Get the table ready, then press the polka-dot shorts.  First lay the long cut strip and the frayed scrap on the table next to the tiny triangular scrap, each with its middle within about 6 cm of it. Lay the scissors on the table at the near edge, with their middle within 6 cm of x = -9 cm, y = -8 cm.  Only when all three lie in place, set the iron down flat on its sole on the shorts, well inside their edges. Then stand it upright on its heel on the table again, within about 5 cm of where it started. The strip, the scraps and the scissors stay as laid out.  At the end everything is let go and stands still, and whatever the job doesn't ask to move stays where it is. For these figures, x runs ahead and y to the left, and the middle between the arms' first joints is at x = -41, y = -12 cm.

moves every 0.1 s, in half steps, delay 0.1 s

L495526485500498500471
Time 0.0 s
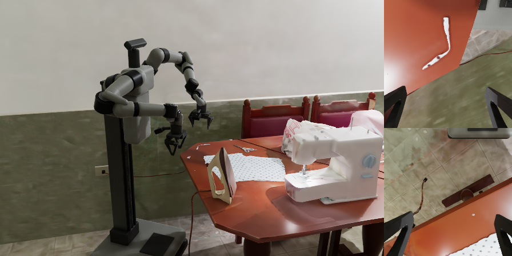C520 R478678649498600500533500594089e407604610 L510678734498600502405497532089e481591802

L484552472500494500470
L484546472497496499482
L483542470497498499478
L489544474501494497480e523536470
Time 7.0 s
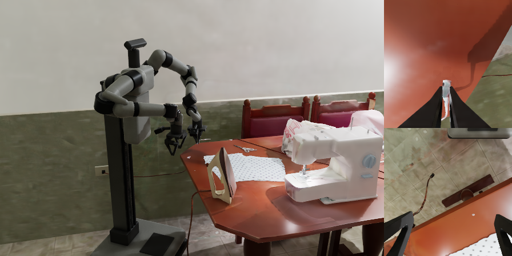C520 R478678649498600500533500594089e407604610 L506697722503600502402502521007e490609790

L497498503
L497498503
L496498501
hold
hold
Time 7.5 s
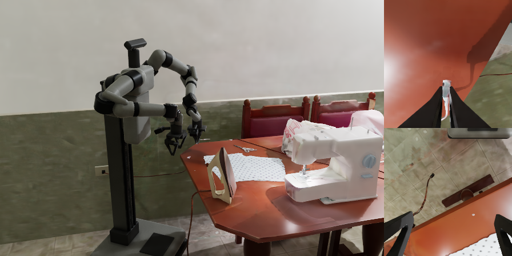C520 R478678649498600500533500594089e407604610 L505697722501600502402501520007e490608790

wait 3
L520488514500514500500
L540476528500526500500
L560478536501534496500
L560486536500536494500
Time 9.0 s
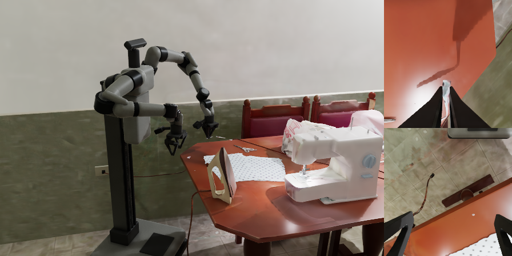C520 R478678649498600500533500594089e407604610 L523695736499600500437499578007e485589796

L548506528499538498500
L541510526499540498500
L544518527499538498500
L540522518496536501500
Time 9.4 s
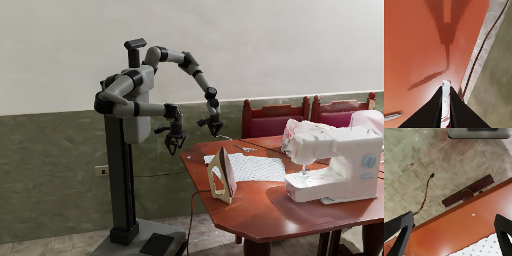C520 R478678649498600500533500594089e407604610 L532696743500600502460498592007e486589796

L531518510498524501500
L520520503497512499500
L512524498496506499500
L513526500
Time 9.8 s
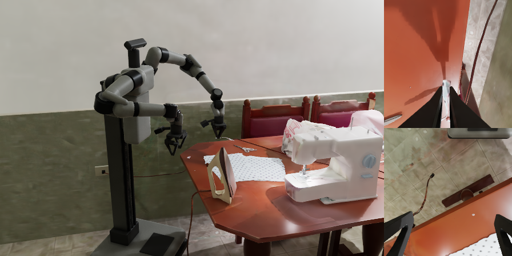C520 R478678649498600500533500594089e407604610 L537699747499600501473499596007e488593794

L511520502
L510516499
L509512497
L508510497
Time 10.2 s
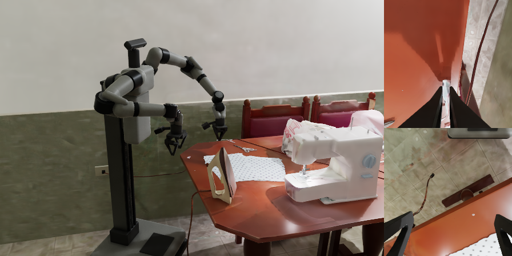C520 R478678649498600500533500594089e407604610 L539703748499600501473499596007e489596793

L507510495
L509510495
L508510497
L505508496
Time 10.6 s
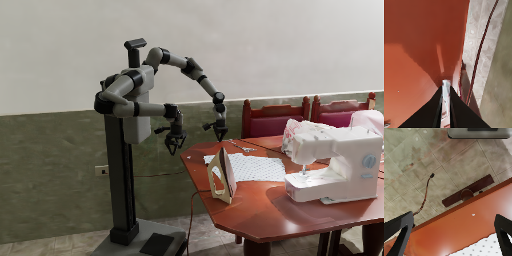C520 R478678649498600500533500594089e407604610 L540705749499600501473499596007e490597792

L505504496500504500518
L502504495500504500518
L502502495497502499512
L502502495
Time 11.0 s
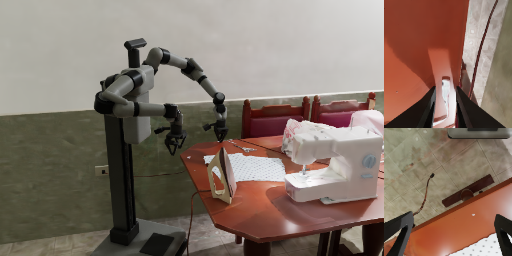C520 R478678649498600500533500594089e407604610 L540705749499600501473499596022e490597791

L502502495
L502502495
L502502495
L502502495
L501502496
L501502496
L501502496
hold
L501502497
hold
L501488497
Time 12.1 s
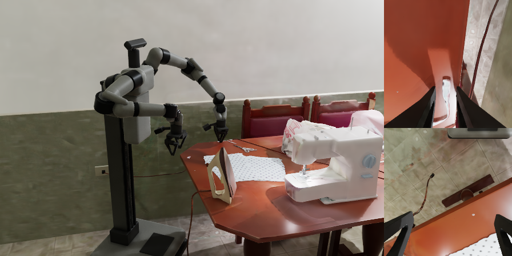C520 R478678649498600500533500594089e407604610 L540705749500600500474500596023e490597792

L501474496
L481454471500506500500
L463440456502512499500
L460456453500524500500
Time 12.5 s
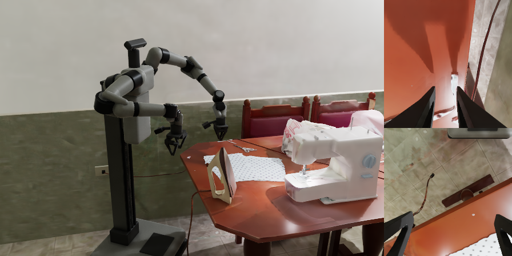C520 R478678649498600500533500594089e407604610 L539699744501600499477501597023e489595792

L465478466503534501500
L473492478504538501500
L471496472503540501500
L470494464498540501500
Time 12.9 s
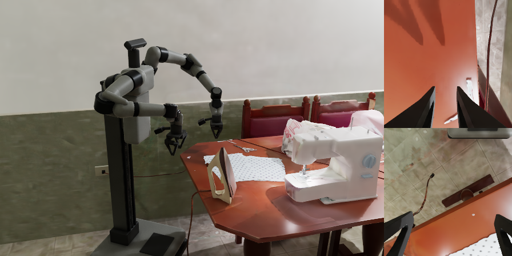C520 R478678649498600500533500594089e407604610 L533695738500600500498500600023e489591792

L471494466498540501500
L472494470501540502500
L472494468500542500500
L471496466500542500500
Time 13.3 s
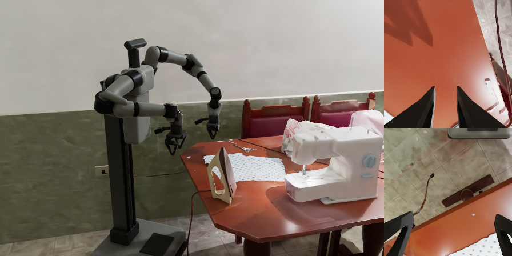C520 R478678649498600500533500594089e407604610 L528694732500600500525500597023e491592789

L469498466501540502500
L471498466501540502505
L471496466498542501505
L472496468498540501505
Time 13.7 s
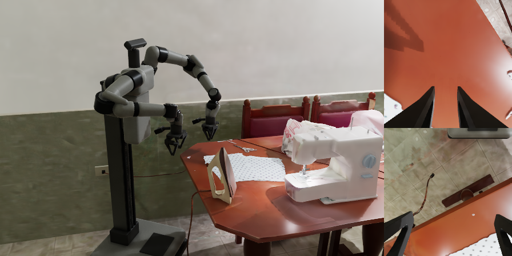C520 R478678649498600500533500594089e407604610 L523693726500600500551500586026e493592785

L472498470500540500500
L473496467500540500500
L471496466501540502500
L471498466501540502500
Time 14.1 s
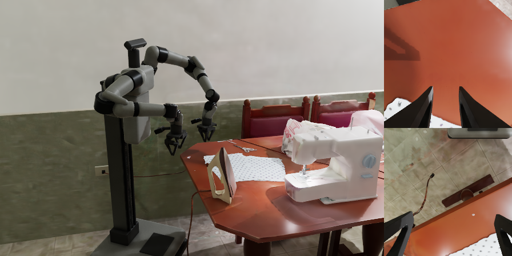C520 R478678649498600500533500594089e407604610 L518693720500600500572500569028e495594782

L473498467500542500500
L471498466498542501500
L470500468501540502500
L470502468501540502505
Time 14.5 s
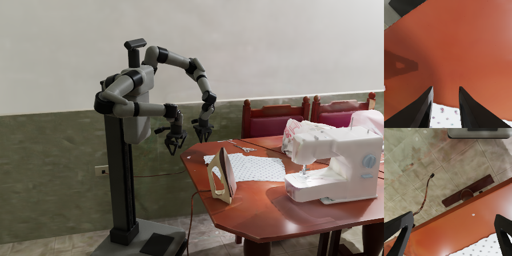C520 R478678649498600500533500594089e407604610 L514693715500600500587500549028e497596778

L471502466498540501505
L469502466499540503500
L470502470501538502500
L468504469502540499500
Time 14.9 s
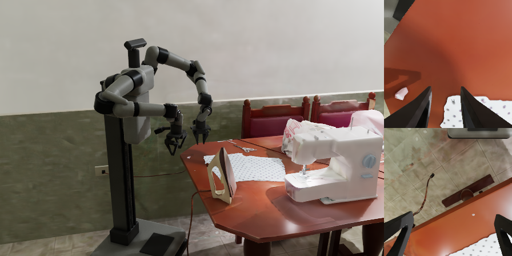C520 R478678649498600500533500594089e407604610 L509693708500600499598500521032e498599773

L465506474503540501500
L468504471501540502500
L476500468500540500500
L471504461499540498500e503462437
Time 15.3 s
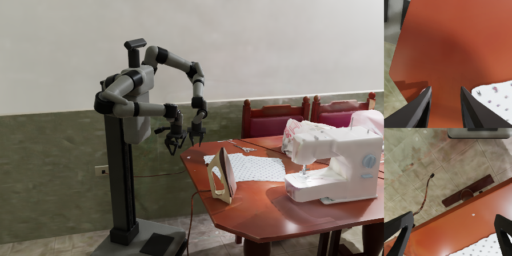C520 R478678649498600500533500594089e407604610 L503694703499600500600501494032e499599766

L468506458499538498500e501458430
L486500471501524497500
L489506474499510498500
L490516482
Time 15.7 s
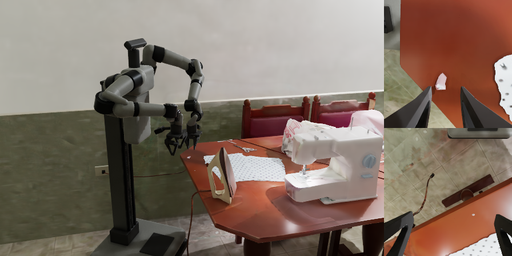C520 R478678649498600500533500594089e407604610 L497695695499600499596501473032e500594756

L486520486502502499500e496486459
L486516486e494474453
L495508485
L501504485499502496500
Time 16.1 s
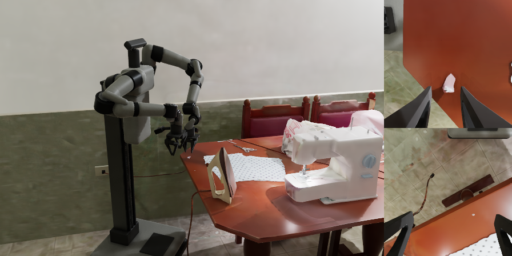C520 R478678649498600500533500594089e407604610 L494699693498600500596502471032e499593750

L499506490e495486474
L499508492e494482472
L500506494501504496500
L501504491
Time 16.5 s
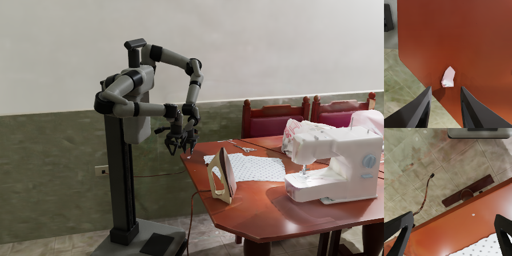C520 R478678649498600500533500594089e407604610 L493700691498600499596501471032e499592746

L499506496
L502506499
L503504501e496494489
L503504503e497494491
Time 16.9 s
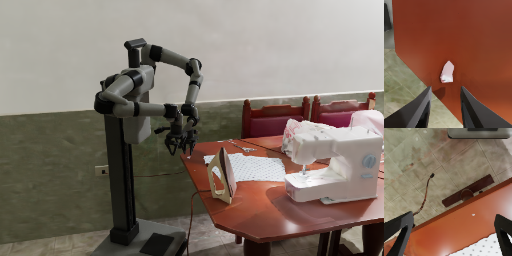C520 R478678649498600500533500594089e407604610 L492700689499600498595500469032e499591745

L505502502
L506500500
L506500500
L504500501
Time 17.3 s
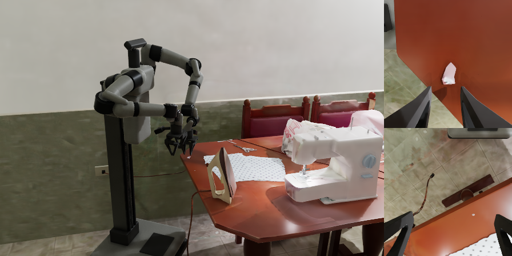C520 R478678649498600500533500594089e407604610 L492700689499600499595500469032e498591744

hold
hold
hold
hold
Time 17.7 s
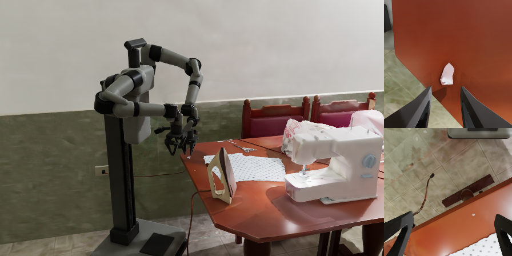C520 R478678649498600500533500594089e407604610 L492700690500600499595500469032e498591744

hold
L501504504
L502508506502502499500
L503510508
L501508504501504502500
L499510504e495490487
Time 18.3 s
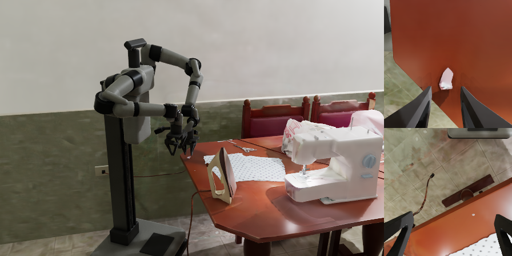C520 R478678649498600500533500594089e407604610 L493701690500600500595499469032e498591743

L498510507501504502500e495488485
L500504506
L501504502500504500500
L500506506
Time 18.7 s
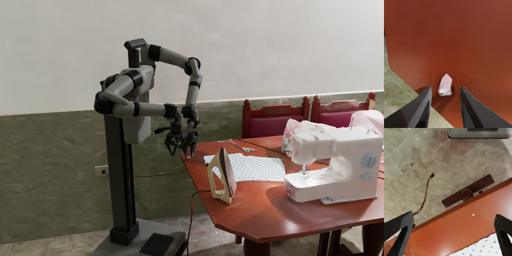C520 R478678649498600500533500594089e407604610 L494703691501600499594499467032e497590742

L497508503
L496508499e495498487
L494508500e495496487
L496506499
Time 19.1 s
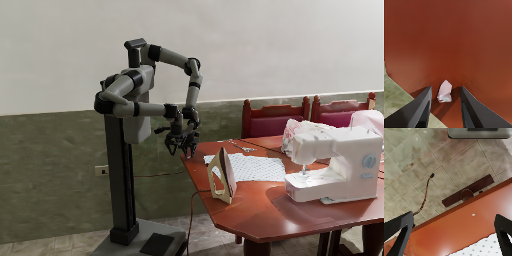C520 R478678649498600500533500594089e407604610 L494705692501600500594499466032e497590741

L501506496
L497506499
L496508499
L500500500
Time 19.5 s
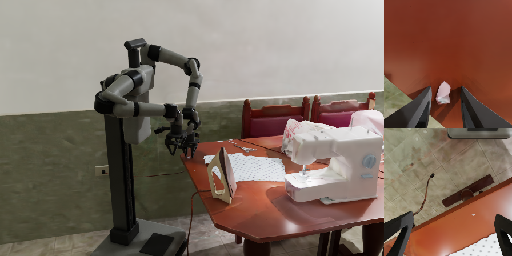C520 R478678649498600500533500594089e407604610 L494706692501600500594499466032e497590740

hold
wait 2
L498500501500500500495
L498500501500500500495
L498500501500500500492
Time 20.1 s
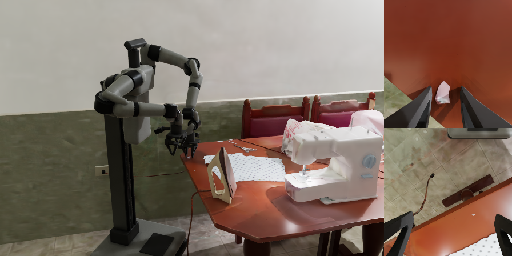C520 R478678649498600500533500594089e407604610 L495706692501600500594499466030e497590740

L498500501500500500492
L498500501500500500492
L500500500500500500492
L500500500500500500492
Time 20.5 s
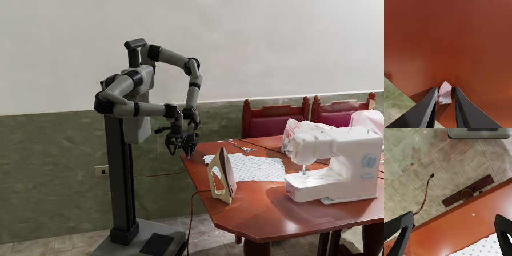C520 R478678649498600500533500594089e407604610 L495706692501600500594499466018e497590740

L500500500500500500493
L498500501500500500494
L500500500500500500494
L499500498500500500495
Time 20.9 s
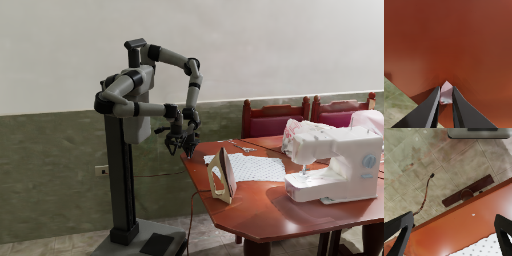C520 R478678649498600500533500594089e407604610 L495706692501600500594499466013e497590740

L499500498500500500495
L500488500500500500506
L500476500
L500456500
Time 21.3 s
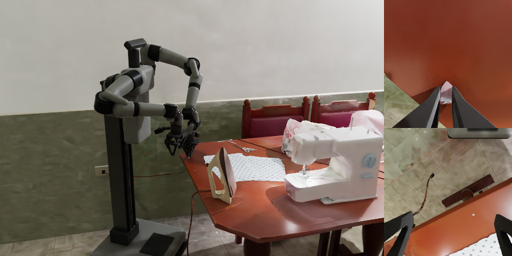C520 R478678649498600500533500594089e407604610 L494705692501600500594499465013e497589740

L508442504
L508458499
L506482500
L501496502
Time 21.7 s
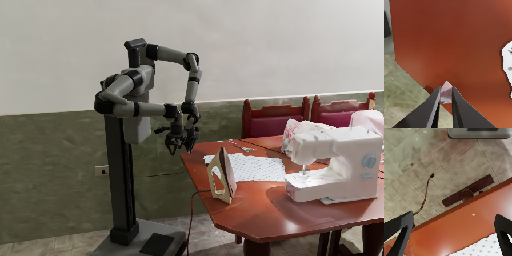C520 R478678649498600500533500594089e407604610 L495698692502600499594498465013e496583741

L499496503
L499498503
hold
hold
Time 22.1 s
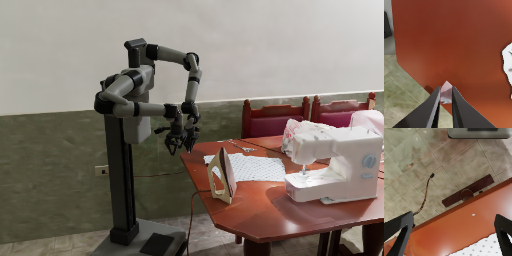C520 R478678649498600500533500594089e407604610 L494697692501600500594499465013e496583742

hold
L513486512499484503500
L526476527499470503500
L542478534499462498500
L542484528501462496500
L533488520499462498500
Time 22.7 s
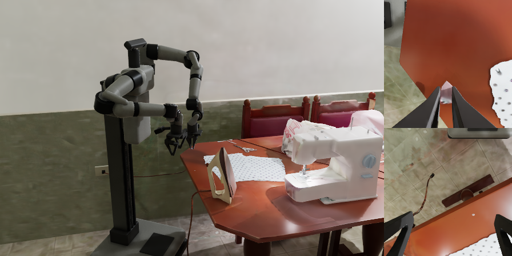C520 R478678649498600500533500594089e407604610 L498694697499600500599501485013e496581748

L533492520499462498500
L536496523501460496500
L539498526501460496500
L537498525501460497500
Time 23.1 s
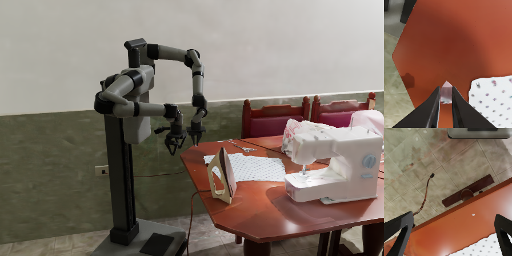C520 R478678649498600500533500594089e407604610 L503692700499600499599501512013e496580753

L538498525501460497500
L538498523501460497500
L538498523501460497500
L538500525501460496500
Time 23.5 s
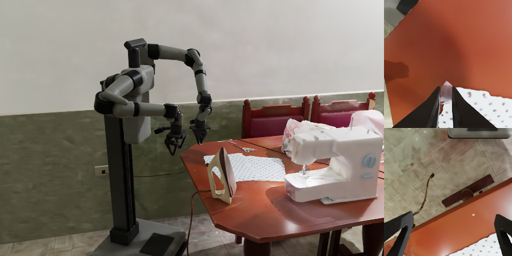C520 R478678649498600500533500594089e407604610 L509691705498600500592502540013e496580758

L540500522501460496500
L540500522501460496500
L542500521501460496500
L540500524501460496500
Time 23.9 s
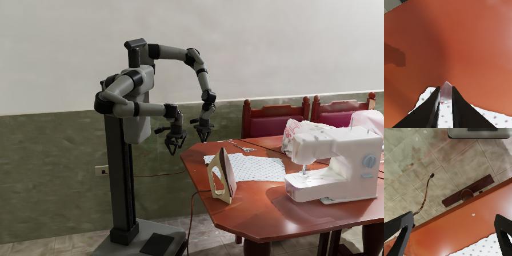C520 R478678649498600500533500594089e407604610 L514690709499600500578501563013e496580762

L540502524501460497500
L540502524501460497500
L540502524501458496500
L538502525501458496500
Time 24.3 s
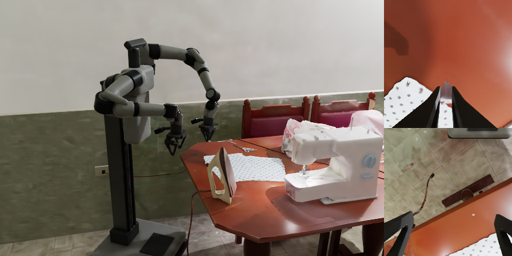C520 R478678649498600500533500594089e407604610 L521690713499600499557502582013e495580765

L539502526503460497500
L539502526503460497500
L539502526502460495500
L538504529502458495500
